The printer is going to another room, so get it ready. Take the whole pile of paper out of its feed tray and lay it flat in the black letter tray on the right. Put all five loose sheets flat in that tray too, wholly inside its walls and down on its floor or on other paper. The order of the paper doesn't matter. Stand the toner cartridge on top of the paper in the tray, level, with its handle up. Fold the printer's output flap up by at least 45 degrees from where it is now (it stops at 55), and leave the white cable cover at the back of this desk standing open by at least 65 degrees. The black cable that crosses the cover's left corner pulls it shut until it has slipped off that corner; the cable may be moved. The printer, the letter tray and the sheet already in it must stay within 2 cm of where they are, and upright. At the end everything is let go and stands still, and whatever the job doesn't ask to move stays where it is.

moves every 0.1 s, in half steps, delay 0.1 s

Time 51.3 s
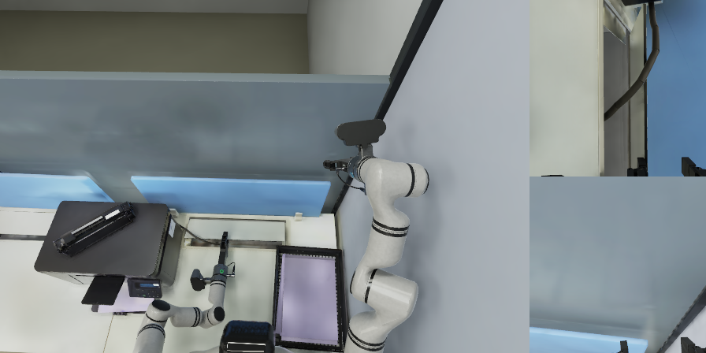C560 R549674362494579561599498513062e550645275 L456807353503530595501405530043e417743269

L499492506
hold
hold
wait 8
L498488508508500500500
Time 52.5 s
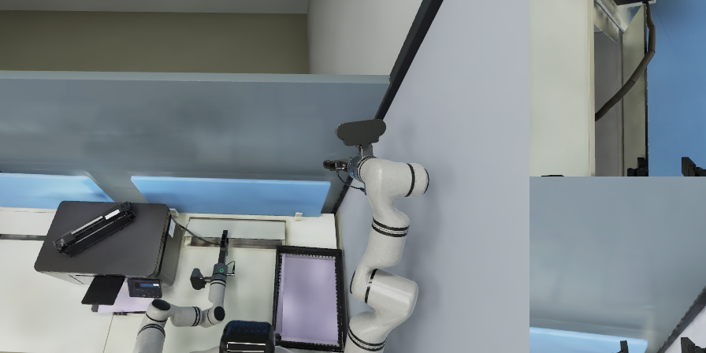C560 R549674362494579561599498513062e550645275 L456804354503528596501404528043e417742270

L499476512516500500500
L500472516514500501500
L500470518510500500500
L499464522508500500500
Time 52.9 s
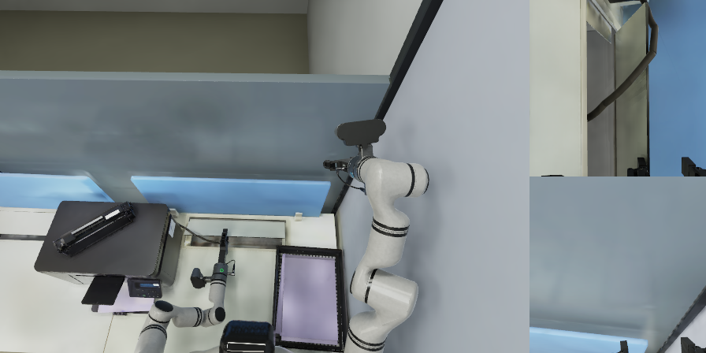C560 R549674362494579561599498513062e550645275 L456803356503523597501403523043e419743269

L500462527506500501500
L499462531
L499462534
L499472531
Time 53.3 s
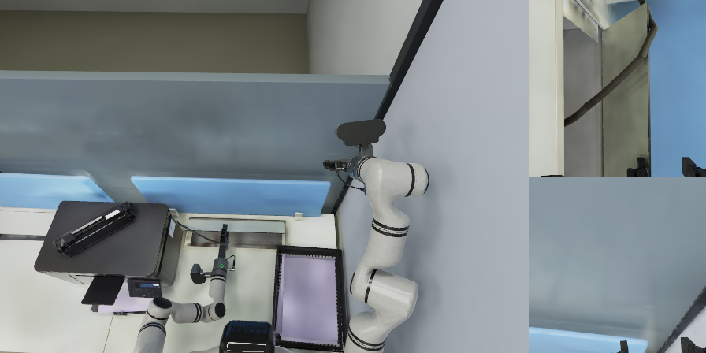C560 R549674362494579561599498513062e550645275 L457798360503521598501402521044e418741271

L500478529
L499480531500500500500
L499482533
L499484533498500502500
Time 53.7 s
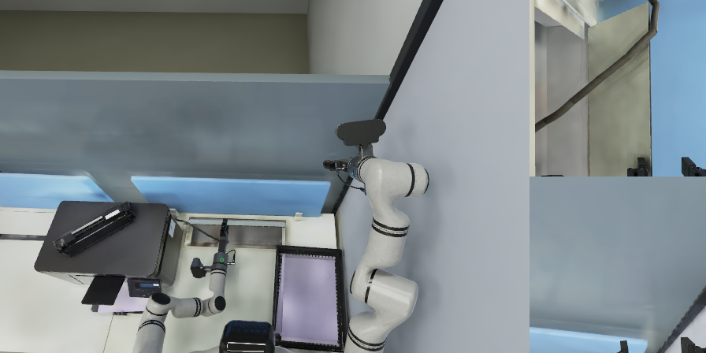C560 R549674362494579561599498513062e550645275 L457794365503521598500402521043e418739274

L500490529
L500498520
L501516504492502498500
L501516504492502498500
